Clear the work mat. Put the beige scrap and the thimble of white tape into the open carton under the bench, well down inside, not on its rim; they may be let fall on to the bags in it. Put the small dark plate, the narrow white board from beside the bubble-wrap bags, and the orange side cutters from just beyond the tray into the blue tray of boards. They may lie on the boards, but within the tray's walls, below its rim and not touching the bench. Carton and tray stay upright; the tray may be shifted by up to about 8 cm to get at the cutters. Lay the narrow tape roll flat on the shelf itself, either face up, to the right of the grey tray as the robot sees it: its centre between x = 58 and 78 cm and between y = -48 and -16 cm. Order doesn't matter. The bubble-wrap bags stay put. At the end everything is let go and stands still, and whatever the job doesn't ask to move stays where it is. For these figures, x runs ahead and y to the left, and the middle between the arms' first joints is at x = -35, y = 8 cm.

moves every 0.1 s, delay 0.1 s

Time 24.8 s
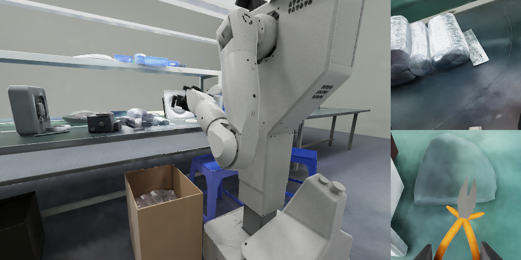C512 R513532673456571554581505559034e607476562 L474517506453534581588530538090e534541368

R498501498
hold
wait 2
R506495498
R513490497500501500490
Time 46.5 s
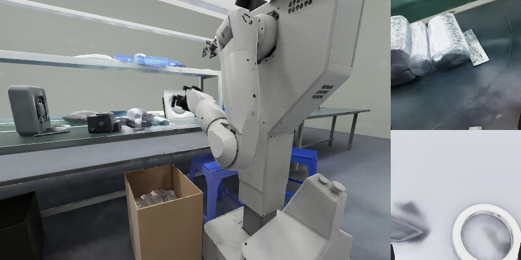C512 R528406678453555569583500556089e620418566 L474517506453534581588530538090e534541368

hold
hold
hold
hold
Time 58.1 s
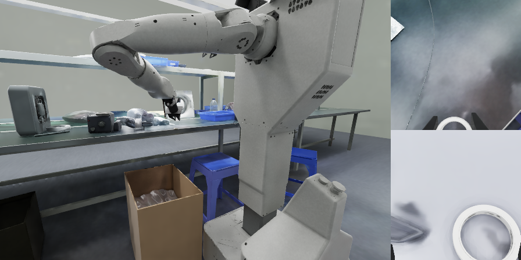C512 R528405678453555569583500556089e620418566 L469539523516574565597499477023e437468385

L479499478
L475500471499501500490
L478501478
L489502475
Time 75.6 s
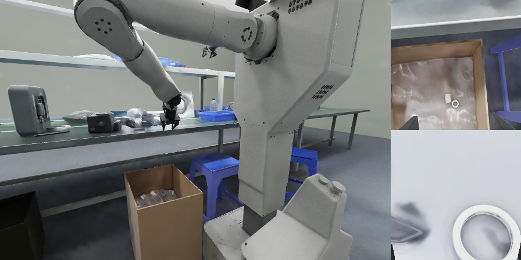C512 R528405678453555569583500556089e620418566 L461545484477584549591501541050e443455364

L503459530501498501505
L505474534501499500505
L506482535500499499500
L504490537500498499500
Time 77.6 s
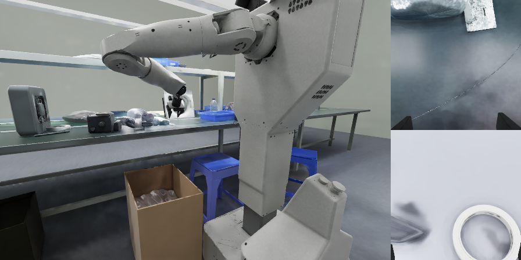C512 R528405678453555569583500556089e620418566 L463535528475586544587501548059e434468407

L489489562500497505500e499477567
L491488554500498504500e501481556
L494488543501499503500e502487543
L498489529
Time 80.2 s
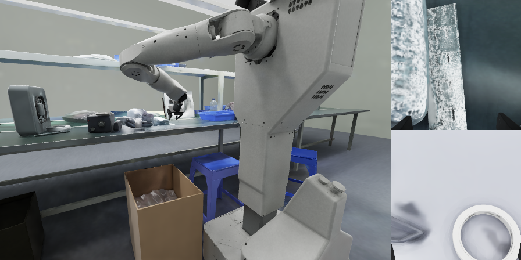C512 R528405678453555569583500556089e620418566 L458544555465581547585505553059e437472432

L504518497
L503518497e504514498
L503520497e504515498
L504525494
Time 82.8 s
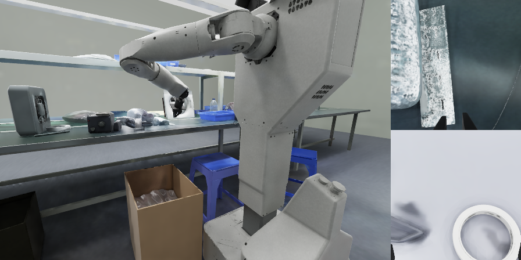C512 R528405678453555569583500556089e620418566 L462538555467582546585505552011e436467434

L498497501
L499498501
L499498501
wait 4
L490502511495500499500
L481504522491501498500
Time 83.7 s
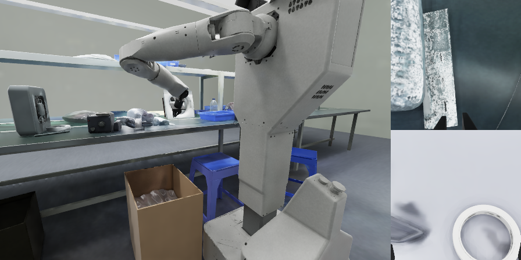C512 R528405678453555569583500556089e620418566 L460538555467583545585506552011e437467435

L481502525492501499500e508509522
L484499528493501499500e510512524
L485508525490501497500
L481517523488501497500
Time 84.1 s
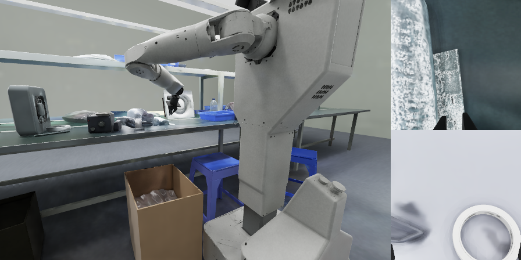C512 R528405678453555569583500556089e620418566 L451536566468587537586511550011e439468443

L488508519493501498500
L487502522493501498496
L485504525490502497500
L478504530490501498500
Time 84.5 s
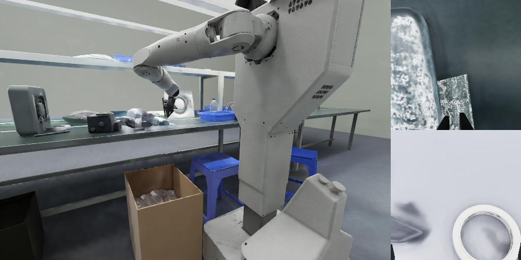C512 R528405678453555569583500556089e620418566 L444541573471593524587515547005e444469454

L488509523494501499500
L496516514497501499500
L501521505
L499525498
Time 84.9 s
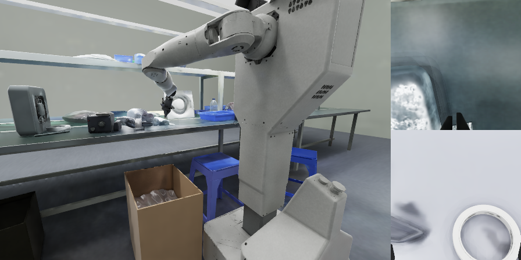C512 R528405678453555569583500556089e620418566 L439542582472594519588517545003e450469465

L501521496
L502516497
L503512500
L502512500
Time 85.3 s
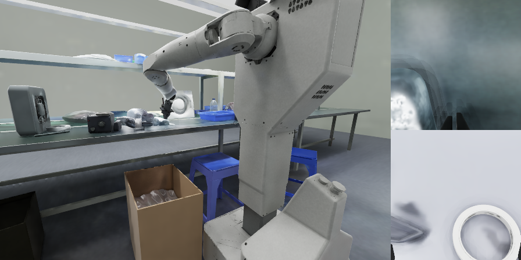C512 R528405678453555569583500556089e620418566 L438549580472594517588517545003e451471466

L504509497
L507508492
L510506490
L511505488
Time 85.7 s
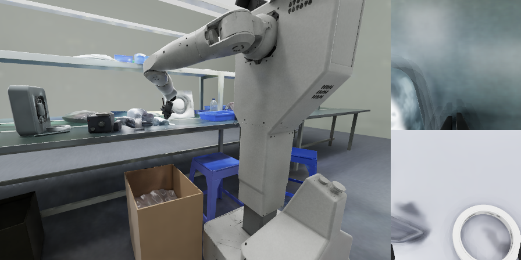C512 R528405678453555569583500556089e620418566 L440551580472594518588517545003e451472465

L512504484
L515504482
L518505481
L518505482
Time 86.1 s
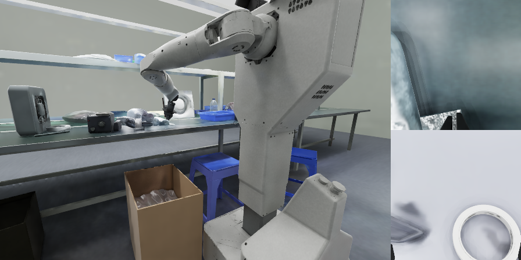C512 R528405678453555569583500556089e620418566 L445551574471594518587518545003e448472460

L519505482
L519505482
L516502483
L514500485
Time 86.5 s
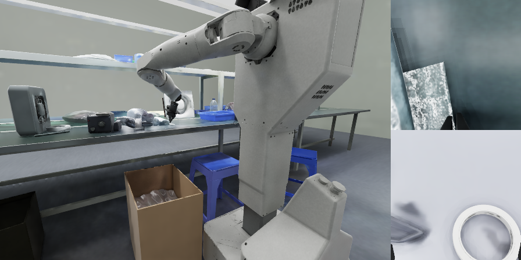C512 R528405678453555569583500556089e620418566 L451551569471594518587518545003e445472456

L510485487502501498500
L507468492507502498500
L507468484509501498527
L507474477508500499527
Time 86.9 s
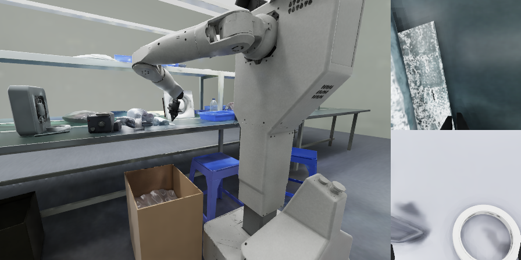C512 R528405678453555569583500556089e620418566 L456543563474593525589513545015e441466449

L510485473506501499515
L508492479504501499500
L507494483503501499521
L507495486503500499521
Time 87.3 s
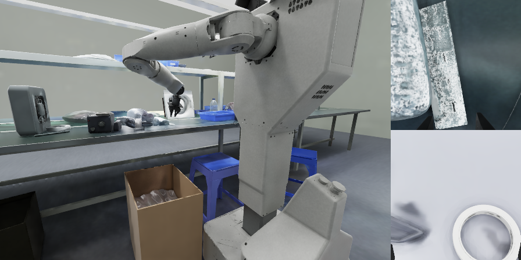C512 R528405678453555569583500556089e620418566 L459537556475591532589509545035e437464439

L508496487502500499511
L505497489502500499500
L503497492
L503498492501501499500
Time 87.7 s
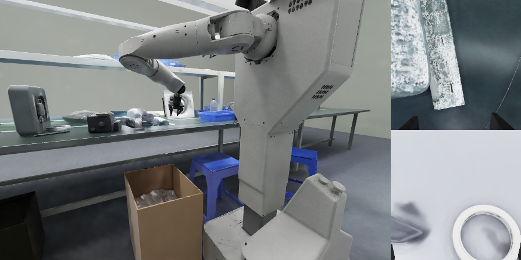C512 R528405678453555569583500556089e620418566 L461535552476591535589507544050e436463434

L504498493e499505490
L504497493502500499500e499506490
L505500493
L503503493
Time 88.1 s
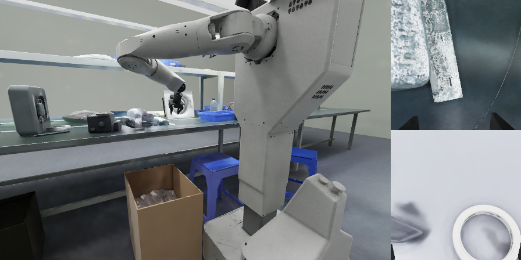C512 R528405678453555569583500556089e620418566 L462532550477590538590505544050e435464431

L501503496
L501502498
L502502499
L502502499
L501502499
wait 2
L494509506502495501500
L486517512503491501500
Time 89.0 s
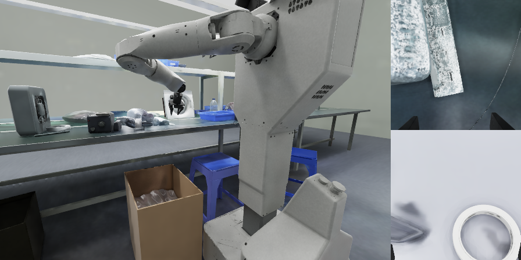C512 R528405678453555569583500556089e620418566 L462533549476590538589504545050e435465430

L488523511502493501500
L494524508501496500500
L498516504e504518501
L500516501e505519499
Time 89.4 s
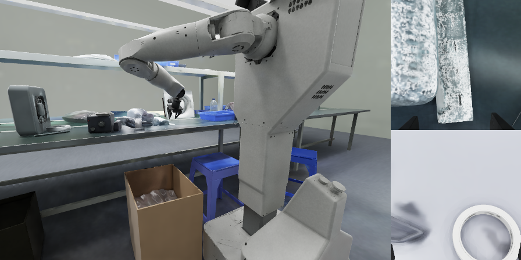C512 R528405678453555569583500556089e620418566 L458541552472588538585504553050e436468433

L500519499
L500518497
L500513500
L500509502
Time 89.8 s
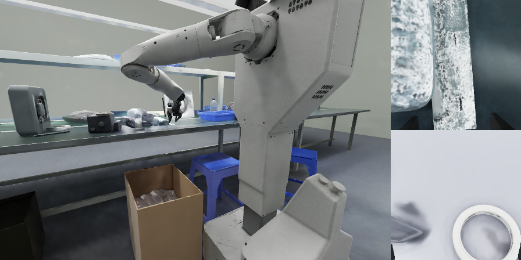C512 R528405678453555569583500556089e620418566 L458547552472589537584504553050e438473433

L499507502e503509499
L500508500e503510498
L500510499
L500507500
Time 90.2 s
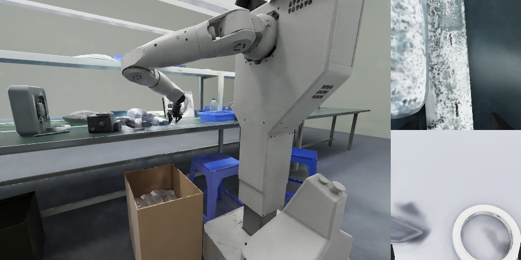C512 R528405678453555569583500556089e620418566 L458550552472588538584503554050e438475433

L499505501
L499505501
L499505500
L499504500
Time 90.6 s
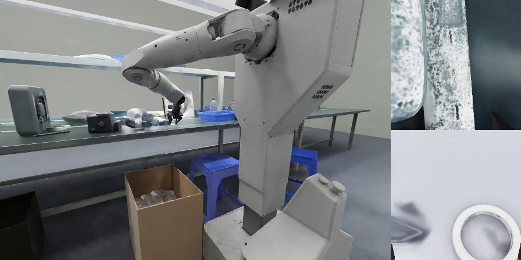C512 R528405678453555569583500556089e620418566 L458551552472588538584504553050e439476433

L499504500
L500504500
L500504499
L499504499
L499504499
L500504499
L500504499
L500503499
L500504498
L500503498
L500504498
L500503498500500500461
L500503498500500500461
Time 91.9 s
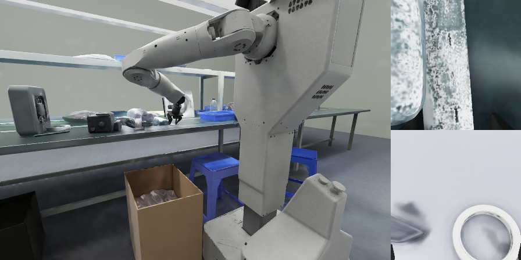C512 R528405678453555569583500556089e620418566 L458551553472588538585504553043e439476433

L500503498499500500476
L504503500500501499490
L504503500500501499490
L504503500500501499490
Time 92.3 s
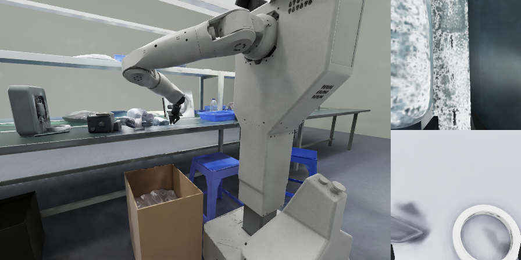C512 R528405678453555569583500556089e620418566 L457551553470588538584505554022e439476433

L504503500
L504503500
L504503500
L504503500
L504503500
L504503500
L504503500
L504503500
L504503500
L504503500
L504503500
L504503500
L504503500
L504499500
L505496500
L507493502
L508489504
L512486507
L514483511
L513475513
L509467513
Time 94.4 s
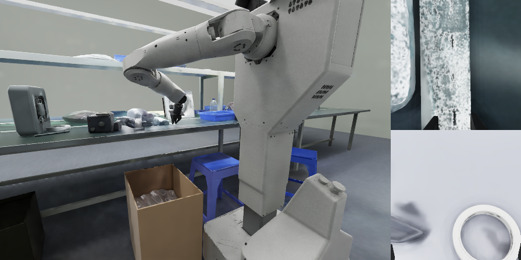C512 R528405678453555569583500556089e620418566 L461551553472589536585505553022e439475435

L505462514503500500490
L502463515504500501490
L501475510503500501490
L502487505
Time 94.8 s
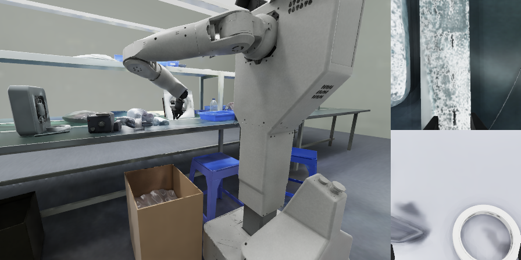C512 R528405678453555569583500556089e620418566 L463542556472589537584504553022e437466440

L502494502
L501494502
L501492503
L501495502
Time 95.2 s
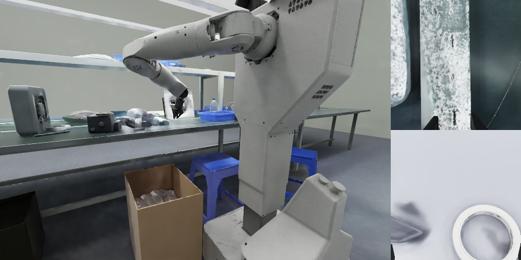C512 R528405678453555569583500556089e620418566 L463541556472589537585505553022e437464440

L500496502
L499496502
L500496501
L500498501
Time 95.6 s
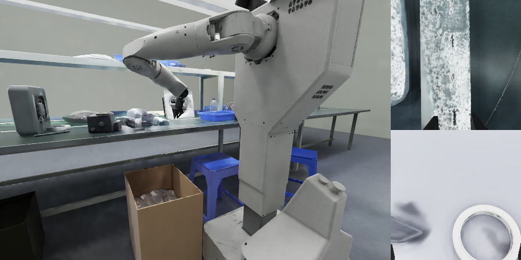C512 R528405678453555569583500556089e620418566 L464540556472589537585504553022e437464440

hold
hold
hold
L510494508500503500490
L521488517500507500490
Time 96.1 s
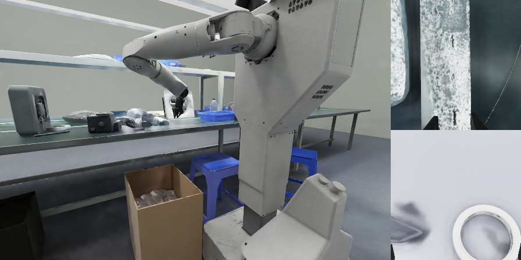C512 R528405678453555569583500556089e620418566 L464540557472588538585504553022e437463441

L522486519500508500490
L523483522500508500490
L523484522500508500490e507504519
L525484523500508500490e509507520
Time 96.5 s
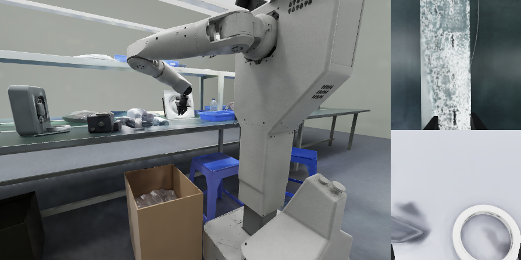C512 R528405678453555569583500556089e620418566 L473533565477589540590504543022e440462448

L519492515500506500490
L520498513499507500490
L522495518499508501490
L525490524499508501490e512507523
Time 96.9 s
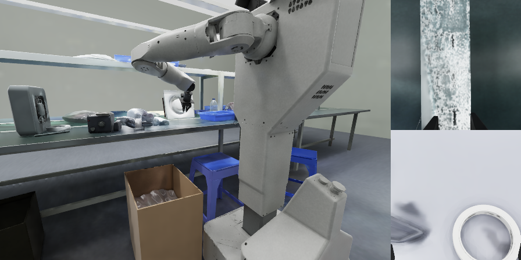C512 R528405678453555569583500556089e620418566 L481530571481589542594504535022e443463454

L522490518500507500490e510507517
L523495518500507500490
L522503517498508501490
L525500523499508501490
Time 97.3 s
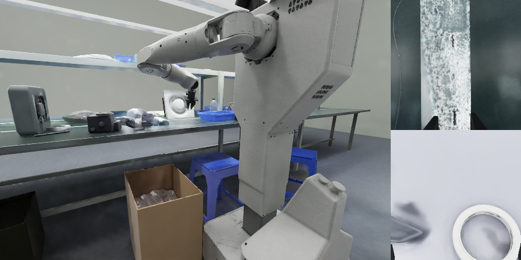C512 R528405678453555569583500556089e620418566 L490527579485589543597504525022e447464462

L523497518500506500490
L523496518500507500490
L524498521500508501490
L525499526500508502490
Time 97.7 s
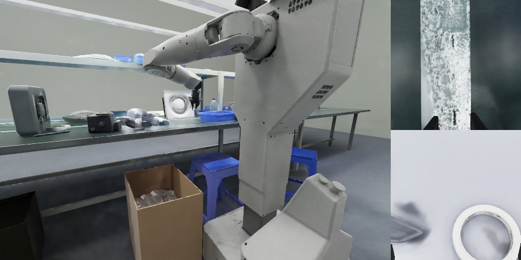C512 R528405678453555569583500556089e620418566 L499526586490589543599504517022e451465469

L523499518500507500490
L524499518500507500490
L523500521500508501490
L524500526500508501490
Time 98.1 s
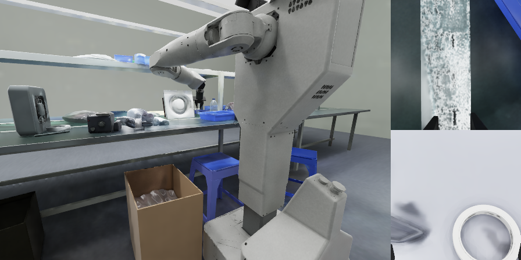C512 R528405678453555569583500556089e620418566 L508526594494589545600503507022e457464477

L523499517500506500490
L524500516500506501490
L525501520499508501490
L524501525499508501490
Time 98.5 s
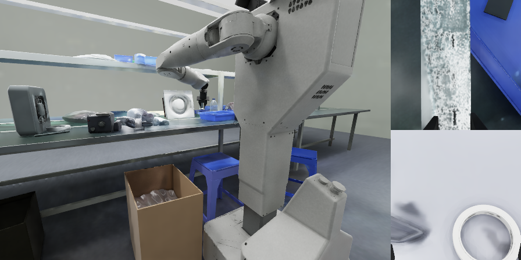C512 R528405678453555569583500556089e620418566 L517526603499589545600503496022e464464485

L522499517500506501490
L522499517500506501490
L524501520499508501490
L524501525500508502490
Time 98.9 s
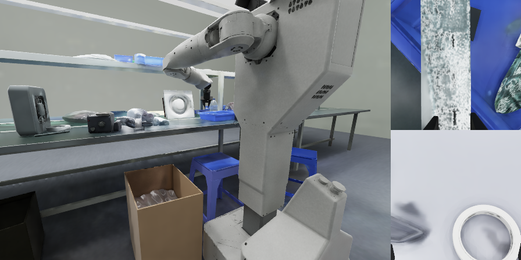C512 R528405678453555569583500556089e620418566 L526526611503590544599503487022e473464493

L522498517500506501490
L524501516500507500490
L524506520499509500490
L521508524500509503490
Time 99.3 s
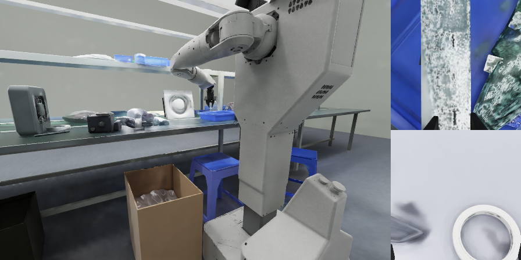C512 R528405678453555569583500556089e620418566 L536526619509590544597502475022e482463500

L520518517500506502490
L517525510
L510530505
L503528501
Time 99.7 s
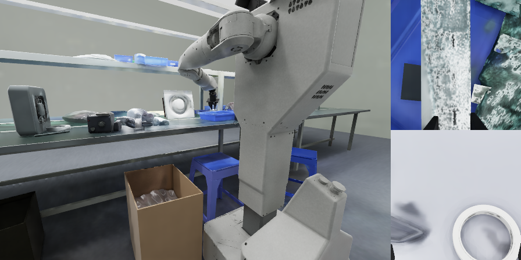C512 R528405678453555569583500556089e620418566 L543533624510589544595504470022e491465504

L500523500e508520499
L501517501e506519498
L500516499
L501517497
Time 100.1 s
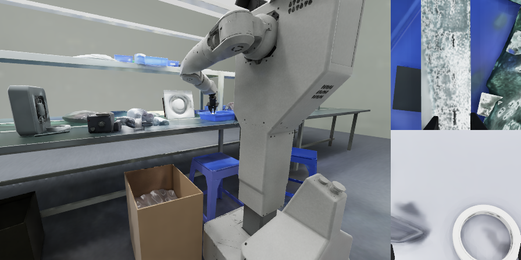C512 R528405678453555569583500556089e620418566 L542539625510589544596504471022e493470504

L501513498
L500510500
L500509500
L500510500e504511498
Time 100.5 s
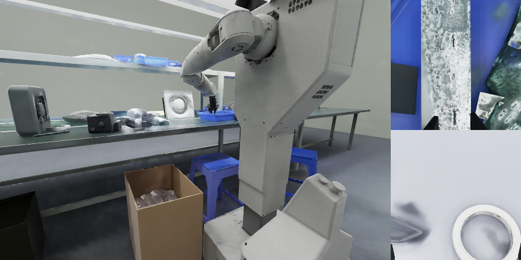C512 R528405678453555569583500556089e620418566 L543543624510590543596504471022e494472504

L500511499e504512498
L501511497499501499522
L501506497499501500522
L499502499499500501515
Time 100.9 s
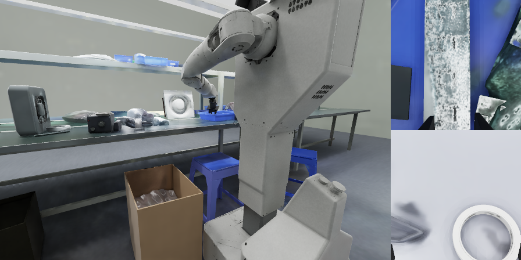C512 R528405678453555569583500556089e620418566 L543546624511589543595503470035e495475504

hold
hold
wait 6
L500494500
L500487500
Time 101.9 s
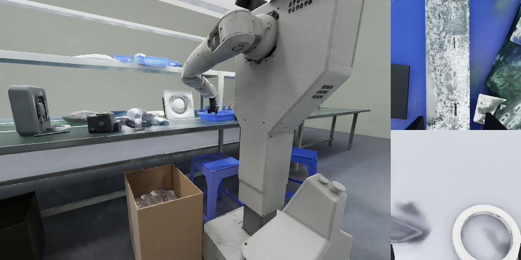C512 R528405678453555569583500556089e620418566 L543546624511590542595503470043e495474504

L499469500
L499453500
L494444495502500500520
L491444489502500500520
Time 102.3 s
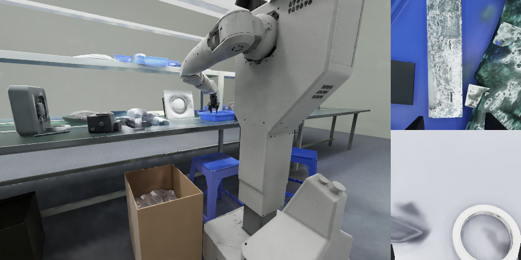C512 R528405678453555569583500556089e620418566 L544532623510590543595504469052e490468503

L490450482500500499531
L487452481501500501522
L490463487501500501519
L493476490500500500509
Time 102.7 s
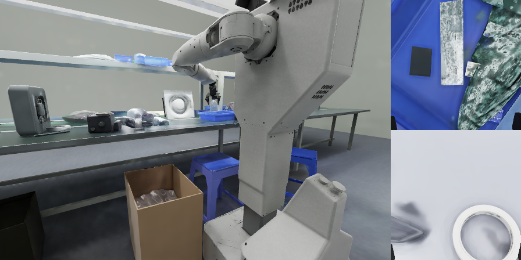C512 R528405678453555569583500556089e620418566 L542515617511590543595503470084e482457501

L496491495
L501500496
L500503498
L501502498
